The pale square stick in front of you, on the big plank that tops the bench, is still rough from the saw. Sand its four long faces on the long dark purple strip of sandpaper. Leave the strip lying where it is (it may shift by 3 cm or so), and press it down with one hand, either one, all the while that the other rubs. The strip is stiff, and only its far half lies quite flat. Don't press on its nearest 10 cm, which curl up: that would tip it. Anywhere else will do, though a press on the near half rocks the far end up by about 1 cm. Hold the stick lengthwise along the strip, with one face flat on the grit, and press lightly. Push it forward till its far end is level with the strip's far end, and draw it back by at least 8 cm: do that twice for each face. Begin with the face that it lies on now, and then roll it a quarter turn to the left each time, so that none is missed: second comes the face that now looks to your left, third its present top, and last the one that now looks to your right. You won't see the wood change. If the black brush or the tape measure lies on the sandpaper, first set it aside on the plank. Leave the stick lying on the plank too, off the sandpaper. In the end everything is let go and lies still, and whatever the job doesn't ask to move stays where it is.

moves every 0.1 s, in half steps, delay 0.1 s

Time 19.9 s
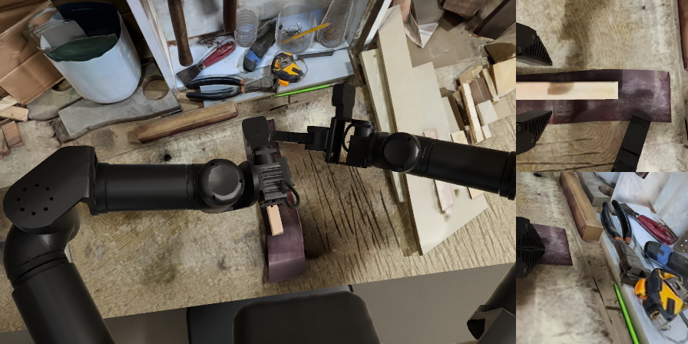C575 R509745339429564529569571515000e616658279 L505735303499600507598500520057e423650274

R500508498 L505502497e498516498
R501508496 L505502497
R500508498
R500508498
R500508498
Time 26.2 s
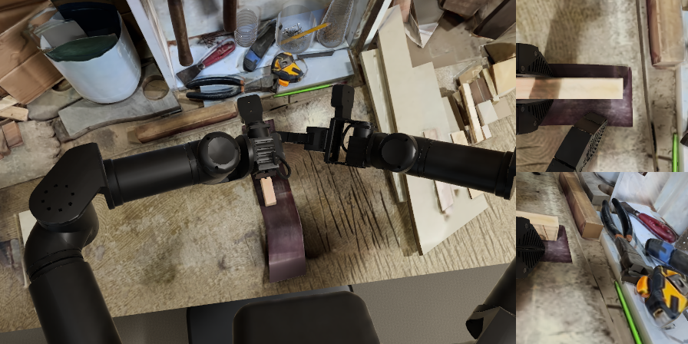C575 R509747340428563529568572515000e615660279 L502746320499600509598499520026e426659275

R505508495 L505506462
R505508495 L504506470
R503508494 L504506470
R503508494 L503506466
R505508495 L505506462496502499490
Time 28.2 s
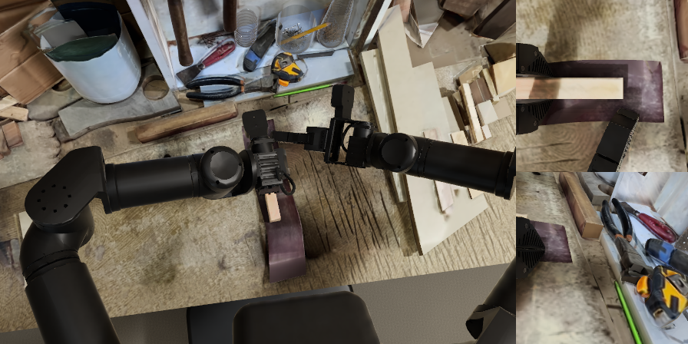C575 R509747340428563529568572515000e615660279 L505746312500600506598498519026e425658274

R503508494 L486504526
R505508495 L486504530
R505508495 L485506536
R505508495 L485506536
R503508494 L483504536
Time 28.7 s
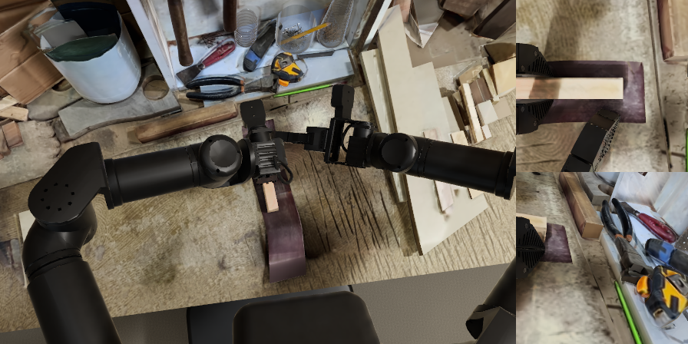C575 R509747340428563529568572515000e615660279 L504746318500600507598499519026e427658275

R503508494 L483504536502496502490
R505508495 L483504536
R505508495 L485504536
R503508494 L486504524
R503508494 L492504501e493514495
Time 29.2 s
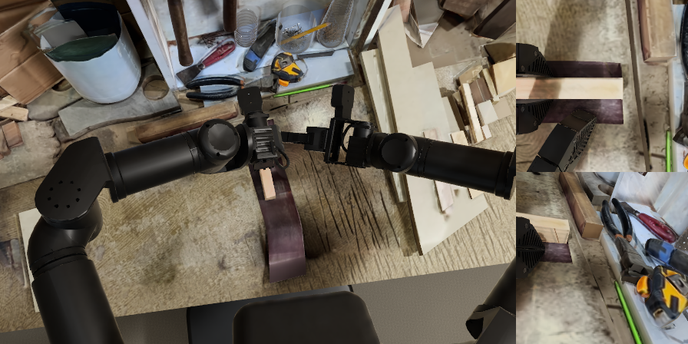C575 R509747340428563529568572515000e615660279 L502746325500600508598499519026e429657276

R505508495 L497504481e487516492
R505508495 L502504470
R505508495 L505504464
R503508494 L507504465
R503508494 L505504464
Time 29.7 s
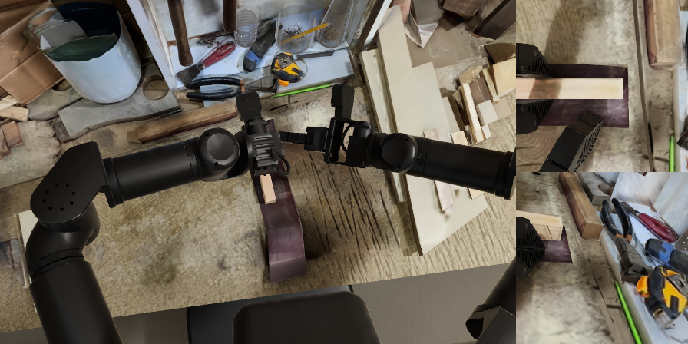C575 R509747340428563529568572515000e615660279 L502746321499600509598499521026e427659275

R505508495 L505504464
R505508495 L505504464
R503508494 L504506474
R503508494 L502506474
R505508495 L502504468496500499490
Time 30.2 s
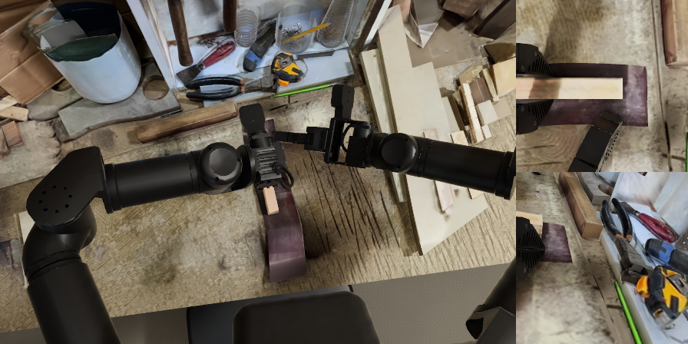C575 R509747340428563529568572515000e615660279 L504746315499600509598499521026e425660274

R505508495 L503504462
R505508495 L505504462
R503508494 L505504462e500492502
R503508494 L505504462496502501490e500490502
R505508495 L503504462
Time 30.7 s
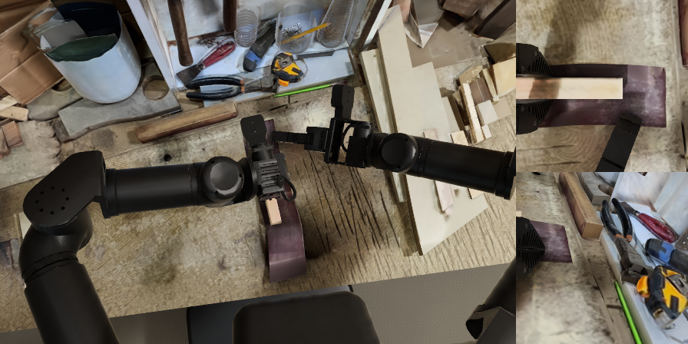C575 R509747340428563529568572515000e615660279 L505745308500600508598499521026e424660273

R505508495 L503504464
R505508495 L502504472
R503508494 L500500484500500484490
R503508494 L497496492505500466490
R505508495 L495492493506500460490
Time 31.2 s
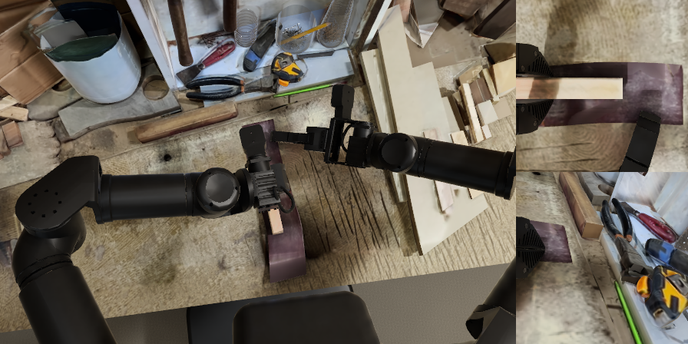C575 R509747340428563529568572515000e615660279 L506745303508599508597491520026e419660271

R505508495 L499492494505498462490
R503508494 L501494496507498463490
R503508494 L501494496507500463490
R505508495 L498496498507498463490
R505508495 L498498500507498463490
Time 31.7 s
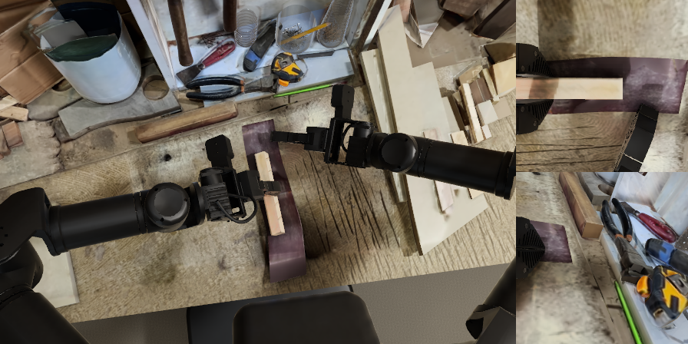C575 R509747340428563529568572515000e615660279 L507744303543589515587455519026e402664257

R503508494 L498502498507498463504
R503508494 L496504499507498463500
R505508495 L494510499505498462500
R505508495 L494512501505496464500
R503508494 L492514501504496468500
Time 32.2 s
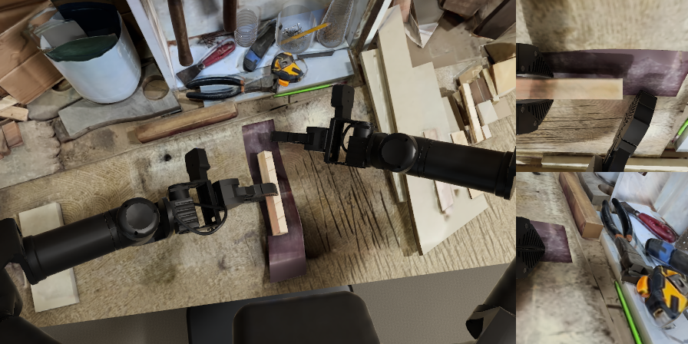C575 R509747340428563529568572515000e615660279 L508743303572566521565425515026e393669245

R503508494 L492516499506498471500
R505508495 L494508503502498484514
R505508495 L494500501498498498513
R503508494 L492484503498500514523
R503508494 L488476502496500528518
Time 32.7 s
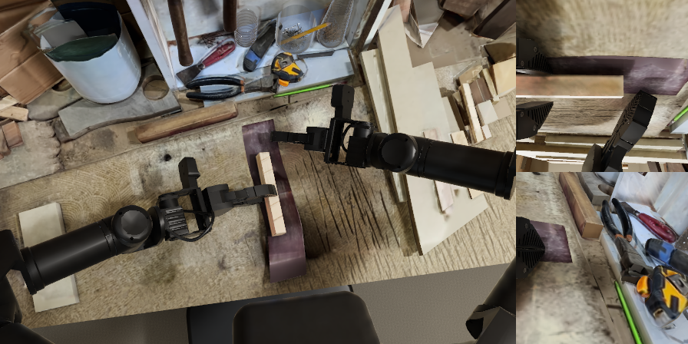C575 R509747340428563529568572515000e615660279 L507744302580555523553416514037e392671241

R505508495 L491472505497500524512
R505508495 L499480506497502524505
R505508495 L499494506495502534500
R503508494 L505492505497502536500
R503508494 L505492505495502536500
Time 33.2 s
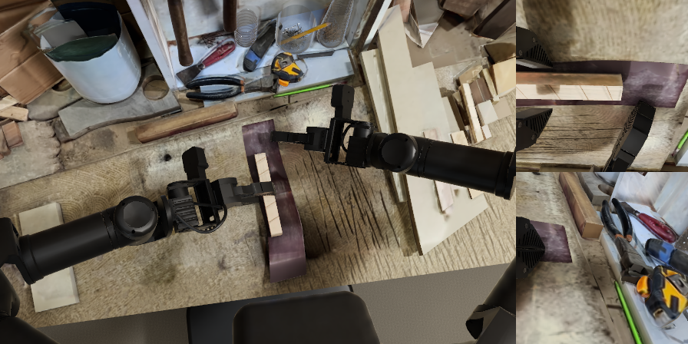C575 R509747340428563529568572515000e615660279 L505743302561577519575436518051e393667246

R505508495 L505492505497502520500
R505508495 L505488509
R505508495 L497496506
R503508494 L497496504
R503508494 L497496504
R505508495 L497498506
R505508495 L497498504
R505508495
R503508494
R503508494
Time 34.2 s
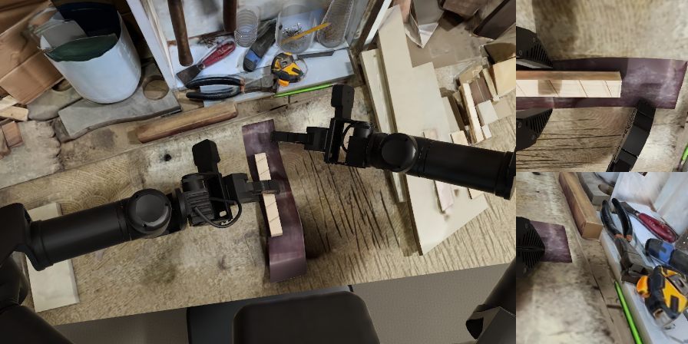C575 R509747340428563529568572515000e615660279 L505742302552584517582446519051e398665252

R505508495
R505508495
R505508495
R503508494 L500504500498500518500
R503508494 L500506500493500533500
R505508495 L513500496493504535500
R505508495 L510502499493502537500
R505508495 L510504503493500537500
R503508494 L508506503493502537500
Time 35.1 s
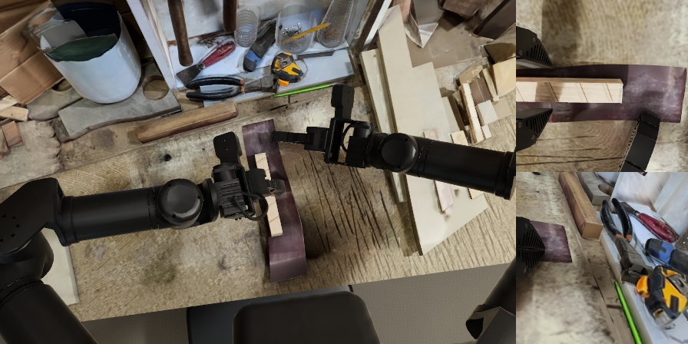C575 R509747340428563529568572515000e615660279 L505744302523597511594475521051e409662264

R503508494 L504508501493502533500
R505508495 L504508503496502532500
R505508495 L502506502498500518460
R505508495 L504502503499500504460
R503508494 L498502502500498500460
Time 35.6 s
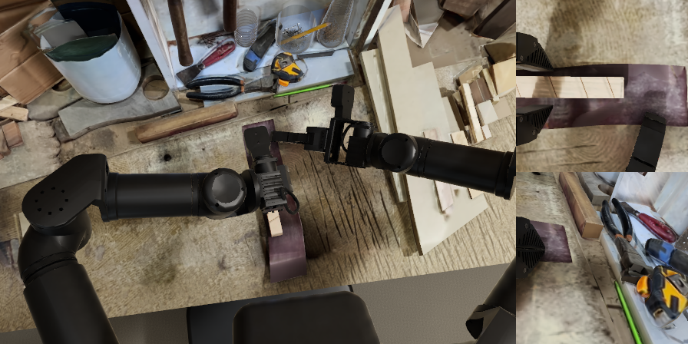C575 R509747340428563529568572515000e615660279 L506745302500600506598499520034e423660273

R503508494 L500502498500500500475
R505508495 L500502498500500500475
R505508495 L500502498498500500475
R505508495 L499502510
R503508494 L495504522
R503508494 L494504531502500500490
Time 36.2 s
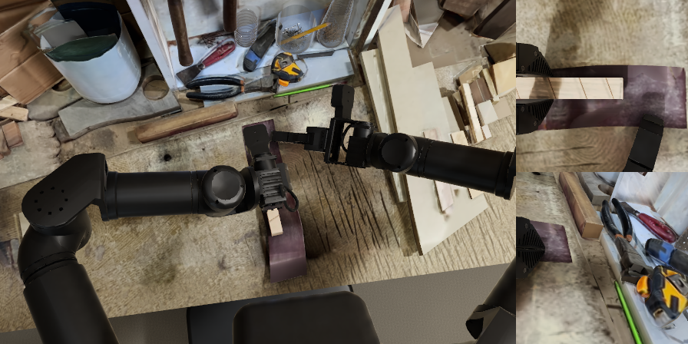C575 R509747340428563529568572515000e615660279 L506745303500600505598499520026e423660273

R505508495 L491504533
R505508495 L491506533
R505508495 L489506533
R503508494 L489506533502498502490
R503508494 L489506533
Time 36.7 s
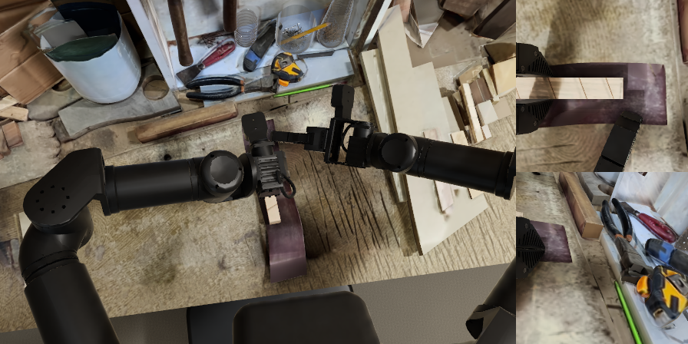C575 R509747340428563529568572515000e615660279 L505745310500600506598499520026e424659274

R505508495 L490506525
R505508495 L488506525
R505508495 L488506529502498500490
R503508494 L487506533
R503508494 L487506533
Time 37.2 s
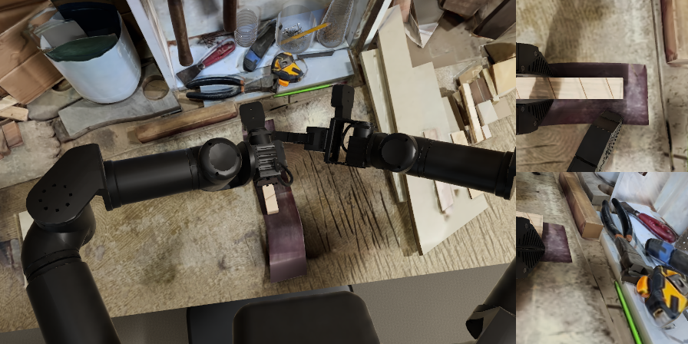C575 R509747340428563529568572515000e615660279 L504745316500600507598499520026e426658275

R505508495 L487506535
R505508495 L487506535
R505508495 L487506533502496502490
R503508494 L487506533
R503508494 L491506523
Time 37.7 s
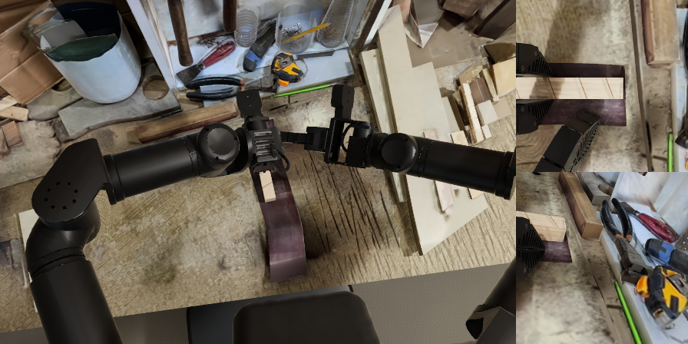C575 R509747340428563529568572515000e615660279 L502746324499600508598499520026e428658276

R505508495 L494506501
R505508495 L499506480
R505508495 L502504468e487516492
R503508494 L507506463e489516492
R503508494 L511506463
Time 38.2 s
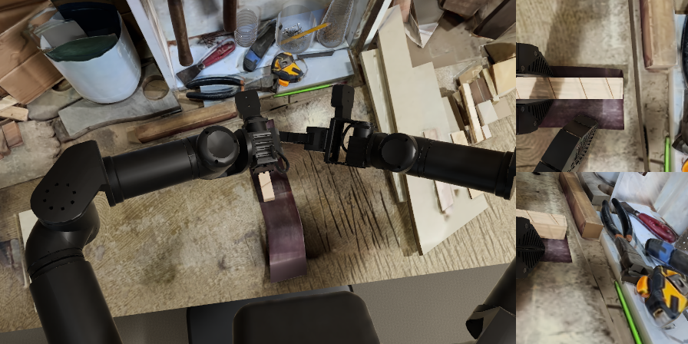C575 R509747340428563529568572515000e615660279 L501746323498600509598500522026e427658275

R505508495 L509506463
R505508495 L507506463496502499490
R505508495 L507506463
R503508494 L504508472
R503508494 L504506472
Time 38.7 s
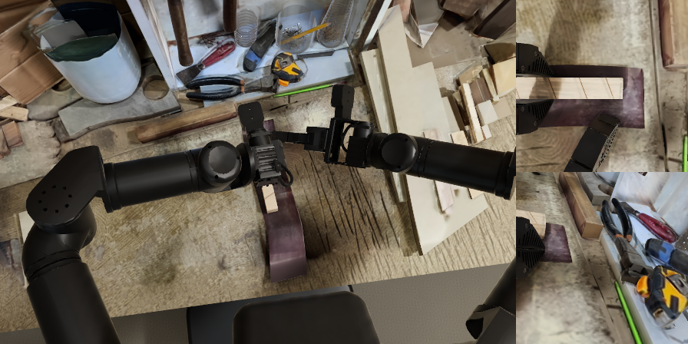C575 R509747340428563529568572515000e615660279 L503745316499600509598499521026e425660274

R505508495 L505506466
R505508495 L507506463
R505508495 L507506463496502499490
R503508494 L507506463
R503508494 L505506462e498492500
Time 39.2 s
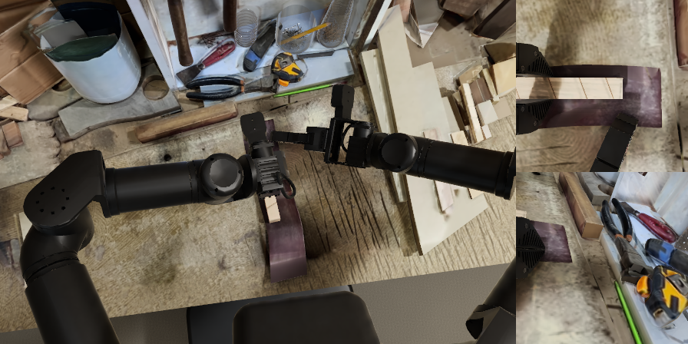C575 R509747340428563529568572515000e615660279 L504745310499600508598499521026e424660274

R505508495 L506506460e500490502
R505508495 L506506460496502501490
R505508495 L504506470
R503508494 L499506494
R503508494 L496508512
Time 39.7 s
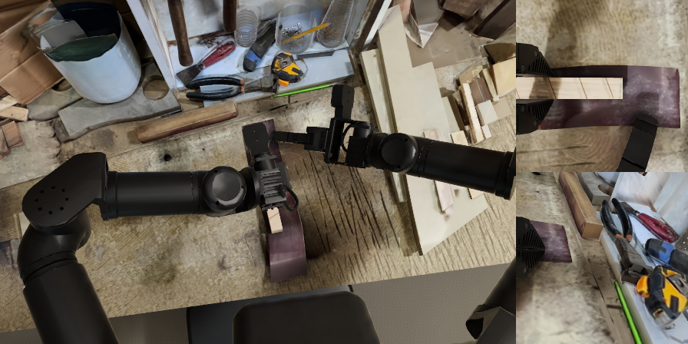C575 R509747340428563529568572515000e615660279 L506745304499600507598499521026e424659274

R505508495 L493506523
R505508495 L492506531
R505508495 L489508533
R503508494 L487506533
R503508494 L487506535502496500490
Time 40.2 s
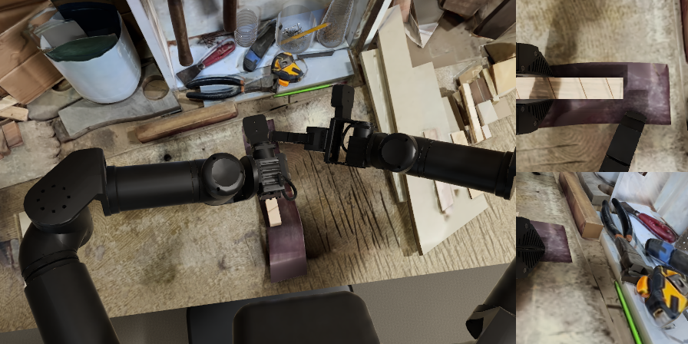C575 R509747340428563529568572515000e615660279 L505745309500600506598499519026e425658274

R505508495 L487506535
R505508495 L491506523
R505508495 L488506525
R503508494 L490506529
R503508494 L487506533502498502490
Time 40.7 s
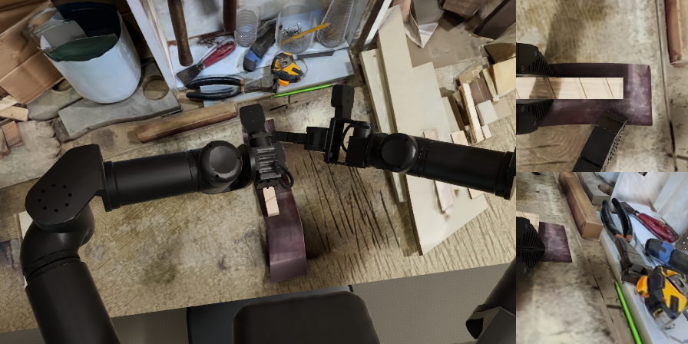C575 R509747340428563529568572515000e615660279 L504745315500600507598499520026e426658275

R505508495 L487506533
R505508495 L487506533
R505508495 L487506533
R503508494 L487506533502498500490
R503508494 L487506533
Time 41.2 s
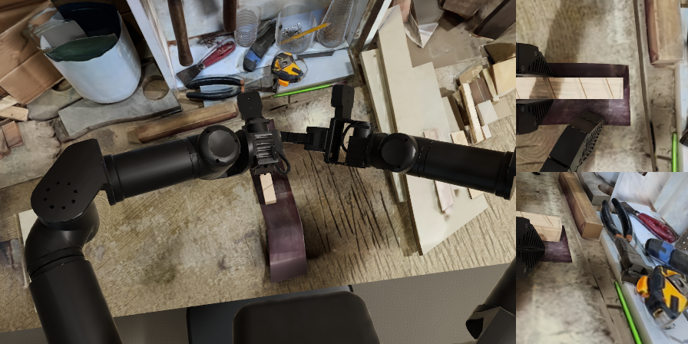C575 R509747340428563529568572515000e615660279 L502746323500600508598499520026e427657276

R505508495 L491506523
R505508495 L494506499e496516497
R505508495 L499506480e491518495
R503508494 L504506468
R503508494 L510506461
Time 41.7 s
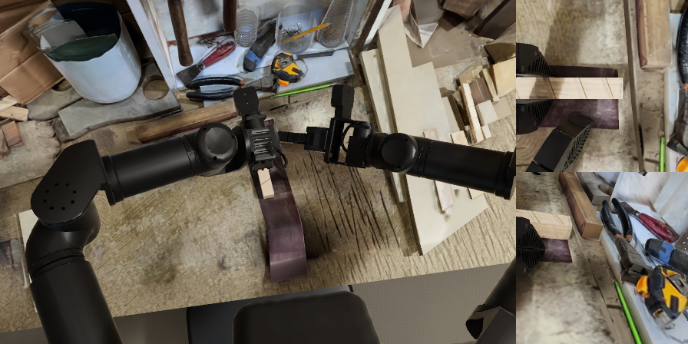C575 R509747340428563529568572515000e615660279 L501746325499600510598499522026e427659275

R505508495 L509506463
R505508495 L509506463
R505508495 L507506463496502501490
R503508494 L507508463
R503508494 L506508473
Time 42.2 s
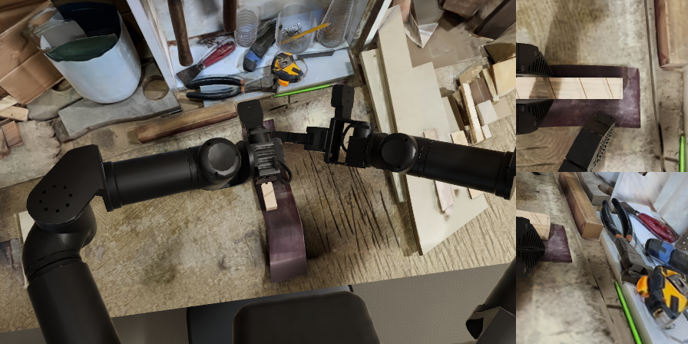C575 R509747340428563529568572515000e615660279 L503745317499600509598499521026e425659274

R505508495 L504506470
R505508495 L505506464
R505508495 L505506462496500499490
R503508494 L505506462
R503508494 L505506462
